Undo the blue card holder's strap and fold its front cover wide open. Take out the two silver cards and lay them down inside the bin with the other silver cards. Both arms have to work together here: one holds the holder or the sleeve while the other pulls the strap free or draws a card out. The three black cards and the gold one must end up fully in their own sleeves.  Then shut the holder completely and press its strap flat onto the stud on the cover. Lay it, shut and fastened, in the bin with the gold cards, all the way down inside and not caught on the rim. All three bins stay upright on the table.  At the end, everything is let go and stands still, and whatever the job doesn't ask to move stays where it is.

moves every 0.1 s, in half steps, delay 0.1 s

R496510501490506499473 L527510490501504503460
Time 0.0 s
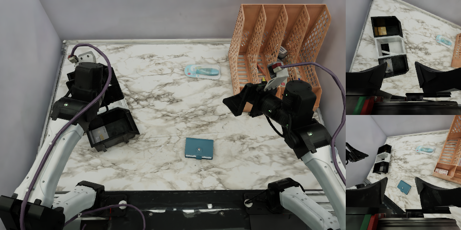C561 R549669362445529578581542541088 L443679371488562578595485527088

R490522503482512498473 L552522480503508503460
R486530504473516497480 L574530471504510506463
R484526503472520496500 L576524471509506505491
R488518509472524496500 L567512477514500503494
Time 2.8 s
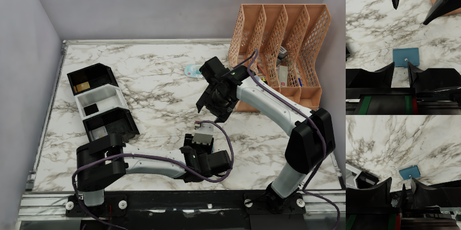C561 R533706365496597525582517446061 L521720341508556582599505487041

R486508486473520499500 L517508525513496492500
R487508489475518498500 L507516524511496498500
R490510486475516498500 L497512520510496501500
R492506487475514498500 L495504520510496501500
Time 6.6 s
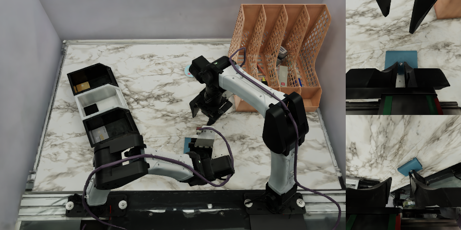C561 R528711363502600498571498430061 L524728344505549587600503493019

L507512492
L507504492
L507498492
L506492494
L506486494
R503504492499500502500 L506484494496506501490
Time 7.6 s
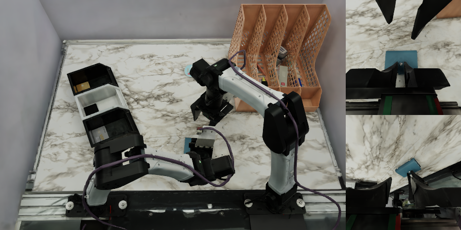C561 R529715361504600495571494430061 L524728344506549587600503491019

R502490484502498511500 L510478495496538499490
R502486484504498512500 L512478496496546499490
R502486484504500512500 L513476498497552497490
R502490484502500511500 L515476501499558497490
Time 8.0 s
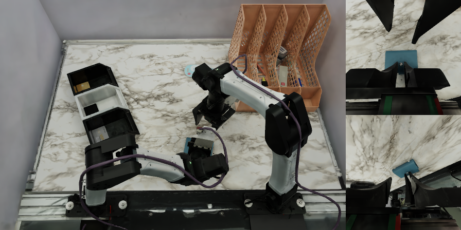C561 R531717358502600492571493430061 L524728343519551584597503476019

R503490484502500511500 L516476502501562498490
R503492484502500511500 L518478502503560497490
R502492484502500511500 L521478501503558497490
R502490482502498513500 L519478500504552495490
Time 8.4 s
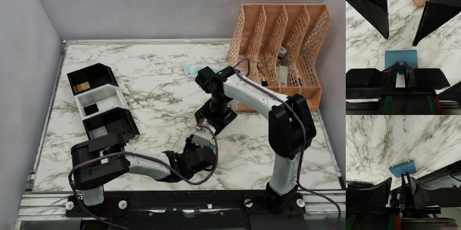C561 R532718355501599490571492430061 L524728344538553576589502454019

R500490483502498513500 L515480499503546497490
R503494480502498513500 L511482498504538495490
R502498477502500513500 L510482497504532495490
R499504478502500511500 L507486498504524495490
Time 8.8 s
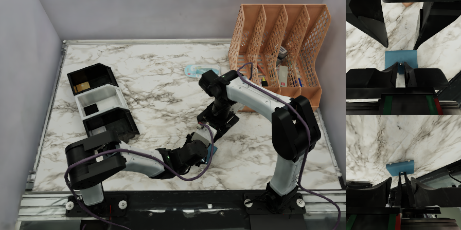C561 R534720352498599488571493430061 L526728344551553567579502438019

R495504483504500512500 L505488498503518497490
R492500493505498510500 L503490499503512497490
R488500498506498508500 L501492498503508497490
R487498500507498509500 L498494499503506497490
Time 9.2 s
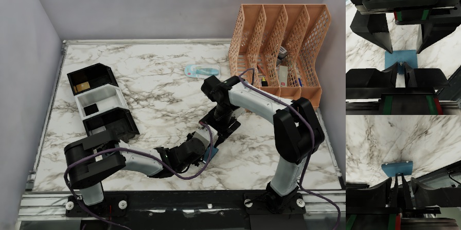C561 R535722349496599486571493430061 L527728344556553564575502434019

R488504498506500506500 L498496499503506497490
R489508494504500506500 L498498499503506497490
R489506496504500506500 L498500499503506497490
R489506496504500506500 L498502499
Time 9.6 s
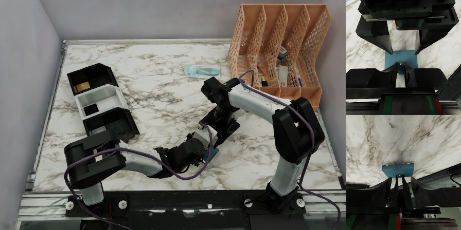C561 R535724349495599487571494430061 L527728344557552564574501433019

R489502496504500506500
R489498496504500506500
R488494498504500506500 L496502501
R489492496502500505500 L494502500
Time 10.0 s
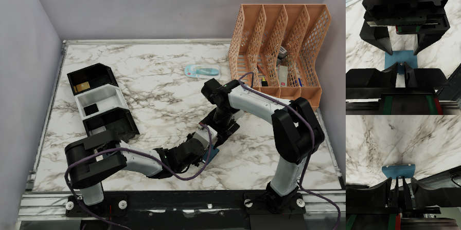C561 R535726349495599487571495430061 L527728344558551563573501432019

R489492496 L494502500
R489490494 L494502500
R491492497 L494502500
R493492495 L494502500
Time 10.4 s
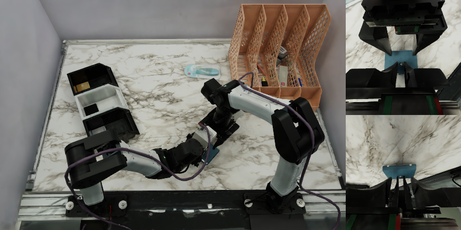C561 R534726349494599487571496430061 L527728344559550563573500431019

R496492499 L494502500
R498494499 L494502500
L494502500
L494502500
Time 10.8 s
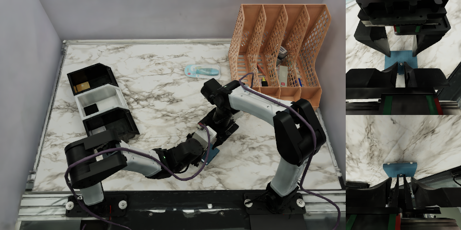C561 R533725348492599488571497430061 L527728344560550563572500431019

L494502500
L494502500
R495510496 L494502500
R488518492500496500500 L494502500
R483526488 L494502500
R481530487 L496502499
R484532492500498500500 L496502499
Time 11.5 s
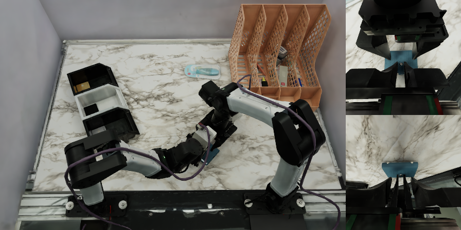C561 R532726346492599489572498431061 L527728344560550562572500431019

R489534496 L496502499
R494534500
R497538501
R498540499
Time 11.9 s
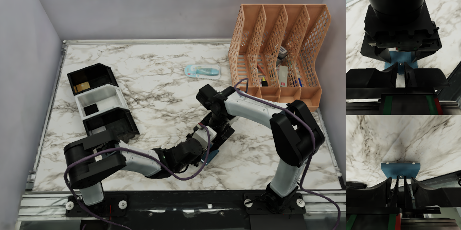C561 R530729346491599490573500432061 L527728344560551562572501431019

R498540499
R499534497
R498526499
R498524499 L501494498505498498490
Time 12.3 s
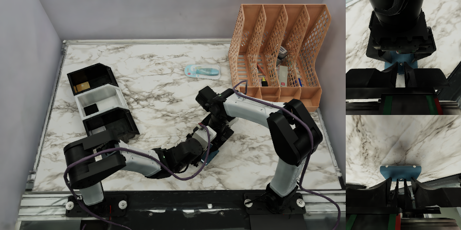C561 R530731346491599490573500431061 L527728344560551562572501431019

R498524499 L501488498509498493490
R500524500 L501482496515496486490
R500524500 L500476500521496482490
R500524500 L504472501524496479490
R502522501 L508468503524498479490
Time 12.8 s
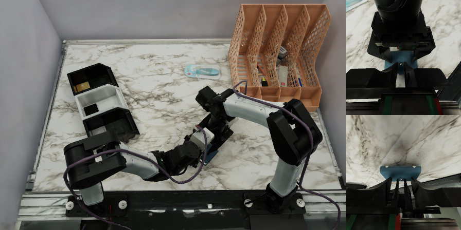C561 R529731345490599489573500431061 L526728343561546565573501431019

R504522501498498495500 L509468503522498478490
R506522502498498493500 L513468505522498478490
R508522503498498493500 L513468505523498476490
R508522503498498493500 L513468505523498476490
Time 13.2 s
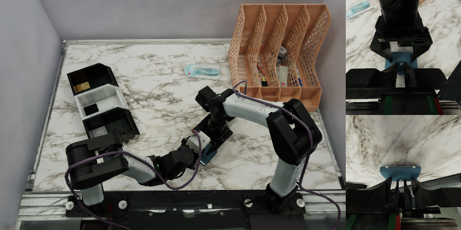C561 R529731345489599489572500431061 L525727343563538568573501432019

R508522503498498493500 L513468505522498478490
R508522503498498493500 L515470505520498479490
R508522503498498493500 L514470507517500483490
R508522503498498493500 L514472507514500486490
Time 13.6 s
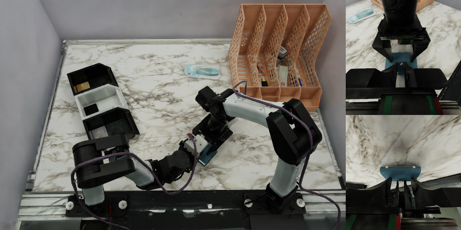C561 R529731345489599489572500431061 L525727342565530570573501432019

R508522503498498493500 L512474502513500488490
R508522503498498493500 L507476498512500489490
R508522503498498493500 L507476498510500489490
R508522503498498493500 L504480495510500489490
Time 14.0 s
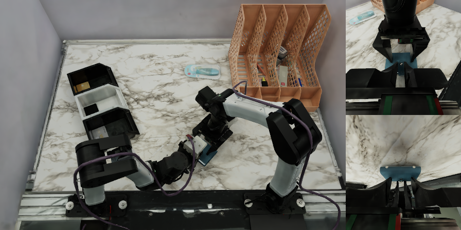C561 R529731345489599489572500431061 L525727342565528570573501432019

R508522503501498492500 L503482492510500491490
R509522503501498492500 L505482493508498490490
R511522504501498492500 L506484496508498490490
R511522504501498490500 L508484496506500489490
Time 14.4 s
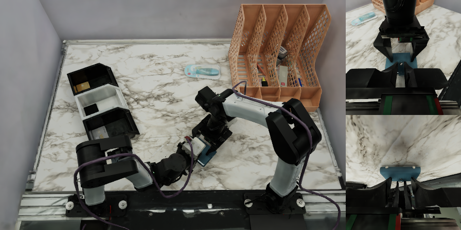C561 R528731345488599488572500431061 L524726342565527571573502432019

R511522504501498490500 L510484497505500491490
R513522505501498490500 L510484497505500491490
R513522505501498490500 L510484497505500491490
R511522504501498490500 L510484497505500491490
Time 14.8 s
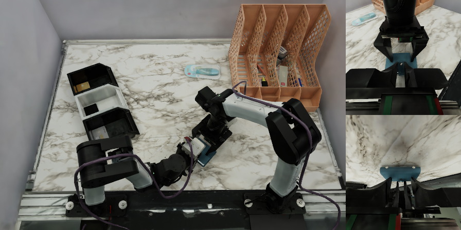C561 R528731345488599488572500431061 L523726342565526571574502432019

R513522505501498490500 L509484499505500491490
R513522505501498490500 L511486500503502492490
R513522507501498490500 L511486500502502494490
R513522507501498490500 L511486500502502494490
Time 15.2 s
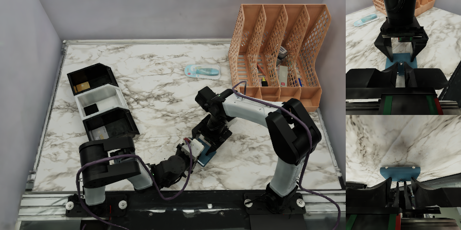C561 R528731345488599488572500431061 L523726341565524572574503433019

R513522507501498490500 L511486500502502494490
R513522505501498490500 L511488500502502494490
R513522505501498490500 L511488500502502494490
R513522505501498490500 L501484492499502496508
R513522507501498490500 L491482484
R513522507501498490500 L483480477497500497500
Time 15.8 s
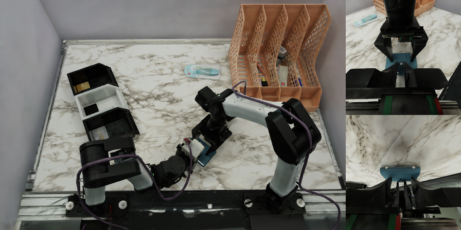C561 R528731345488598487572500431061 L523726341564524573574503433020

R513522505501498490500 L475480470496498499500
R513522505503498491500 L469488468490498503508
R513522505503498491500 L469498468487500508500
R513522507503498491500 L467508467481500510500
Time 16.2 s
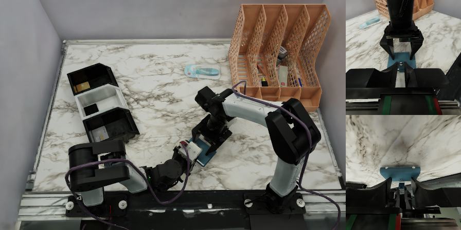C561 R528731345488598487572500431061 L520722338564522574575504434020

R513522505503498491500 L466514465481500510500
R513522507503498491500 L466524465479498512500
R513522507503498491500 L466530465479498512500
R513522507503498491500 L467538467478498514500
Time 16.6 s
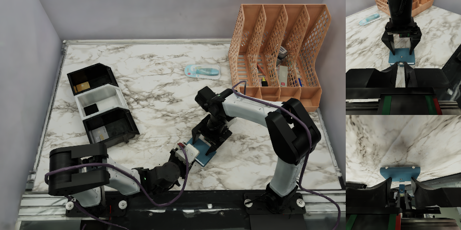C561 R528731345488598487572500431061 L517721334563527573575504434020

R513522507503498491500 L466544465476500513500
R513522505503498491500 L467548467478500515500
R513522507503498491500 L467554467476502515500
R513522507503498491500 L471552473480502514514
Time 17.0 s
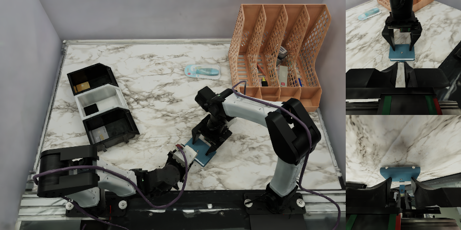C561 R528731345488598487572500431061 L514721331561532572576503435020

R513522507503498491500 L476550477480502514514
R513522507503498491500 L478546479483502513511
R513522507503498491500 L484530492487498508500
R513522507503498491500 L486520497490496503500
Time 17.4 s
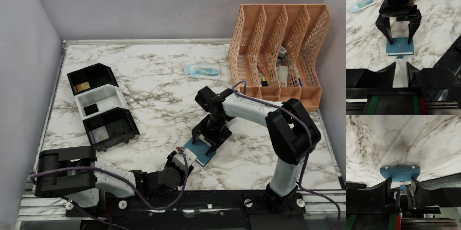C561 R528731345488598487572500431061 L513726328562539568573503432034

R513522507503498491500 L488516498493496502500
R513522507503498491500 L489496500499500508500
R513522507503498491500 L494476500507506515500
R510494508503498491500 L500466500512510519495
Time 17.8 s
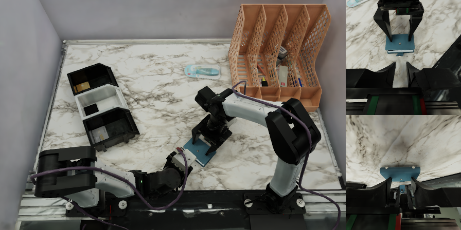C561 R528731345488598487572500431061 L511728327560542568573504432034

R510466508503498491500 L510454501517514519495
R512442515504496489500 L521458501521516520495
R514420522506496489500 L522466499523520525495
R528416535510498489495 L524470498527522531495
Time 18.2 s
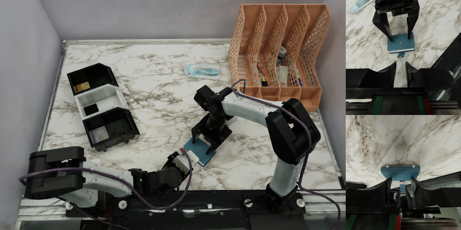C561 R528729346491599489573499432061 L511725327560545566569514429028

R545424541514498484495 L528470499530526534500
R567434551518498479495 L530476500532526535500
R577436563523498476495 L528484499534526537500
R564444552519498481495 L521488501526520528500
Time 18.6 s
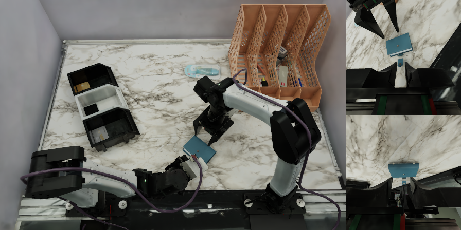C561 R531722352497600494573498432055 L513723326561547564557531424025

R566446553522496480495 L520484503527518526500
R569444556524496479495 L521478505526516522500
R557448548521496484495 L523478506522512516500
R564444559526498481495 L524478504523514519500
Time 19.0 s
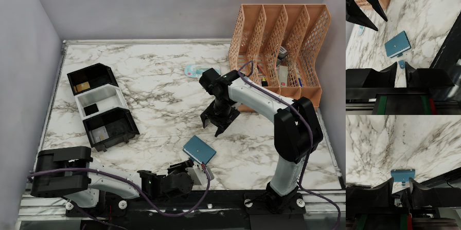C561 R538719359506600501573497432048 L515724325561549562543546422025

R569442564526496480495 L523478506524514521500
R556444552523496483495 L523478506522512516500
R544450539519498488495 L523478506523512519500
R529458519512498491495 L523480506527514520500
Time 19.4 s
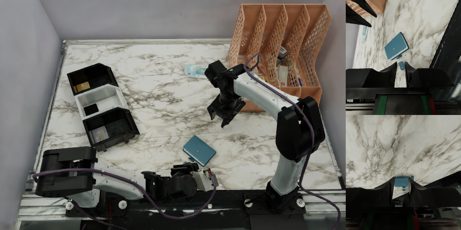C561 R544717366512599509573497432042 L516724324561551561534554423025

R522462510508498494495 L526480505529516525500
R518462509508498496495 L528478506531518526500
R516462510507498498495 L528478506531518526500
R512464508507498498495 L525478507531518526500
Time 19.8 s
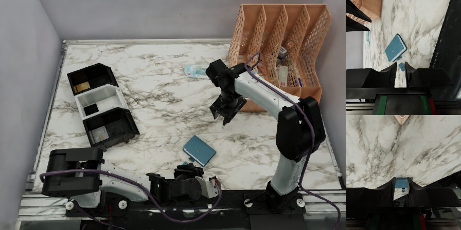C561 R546716367515598511574496433035 L519725323560552561518565426025

R511472506506500500495 L526478505531518528500
R508484503504500499495 L526478505532518528500
R504496499500500500495 L528478506532520528500
R500504500498500499495 L526480505532520528500
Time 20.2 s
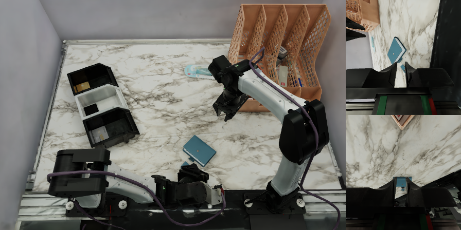C561 R548711368516598514574498433028 L521725323559554560501574432025

R497506501499500502495 L526482505534520531500
R497506501499500502495 L530480504535522533500
R497506501499500502495 L530482504536522532500
R497506501499500502495 L530484506534522531500
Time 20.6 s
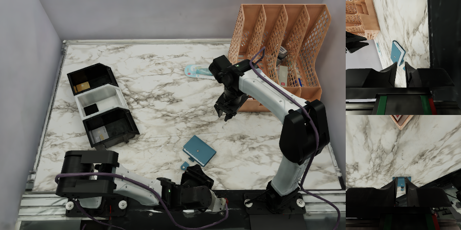C561 R548711367516598514574497433022 L524725322557556560482580442025

R496506501 L525486507531518526500
R496506501 L525488509526514522500
R496506501 L526488511523510514500
R496506499 L526490511518506509500
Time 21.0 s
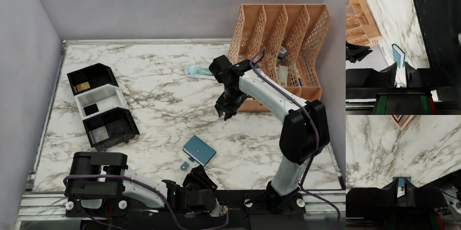C561 R548711368516598514574497433018 L526727322556558560466582453025

R498506499 L523492512513504505500
R499506497 L524490515511502500500
R499506496 L528488516508500494500
R499506496 L531488515507500492500
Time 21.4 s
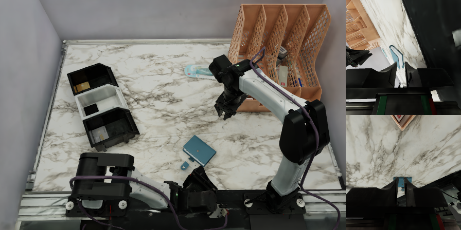C561 R548711368515598515574498433018 L526730322554559560459581458025

R499506496 L531488515508498490500
R501506496 L529482514506498489500
R501504496 L526478516506498489500
R501504496 L524474515506496489500
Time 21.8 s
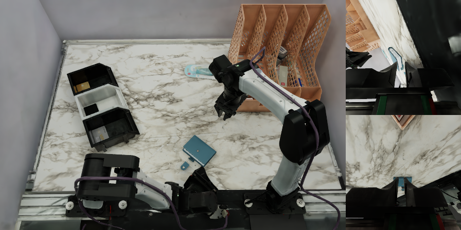C561 R548711368515598514574498433018 L527731322554559560458581459025

L523474514505496491500
L521476514505496491500
L521476514505496491500
L516478514505496493500
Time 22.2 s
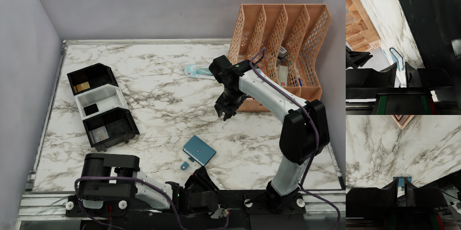C561 R548711368515598514574498433018 L528730322555558560460582459025

L509486510506498496500
L504492508
L499498502
hold
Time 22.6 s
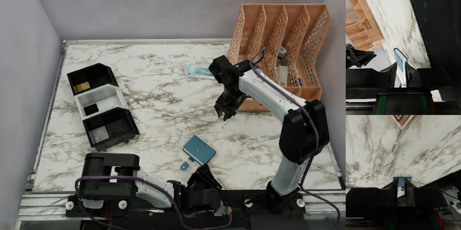C561 R548712368515598514574498433018 L530728324556555562462584460025

hold
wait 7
L501510504499498502500
L502516511
L505518517499496502500
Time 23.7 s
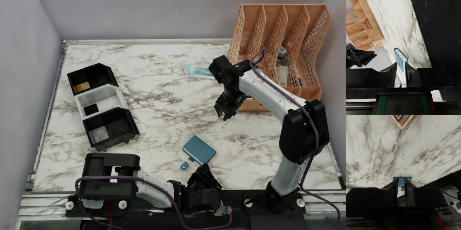C561 R548712368515598514574498433018 L530728324555555563462584461025

L509512522
L514502522
L520496522498498495500
L523494519498500493500
